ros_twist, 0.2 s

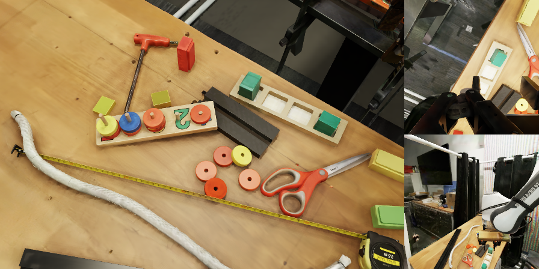R 363 116 204, 2 -5 -100, 77 64 -2, 48. Camera 766 185 555, -31 -34 -89, -74 68 0

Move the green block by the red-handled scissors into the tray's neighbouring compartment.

twist: {linear: {x: 0.070, y: -0.023, z: -0.239}, angular: {x: 0.04, y: -0.01, z: -0.90}}
gripper: {position: 0.049}
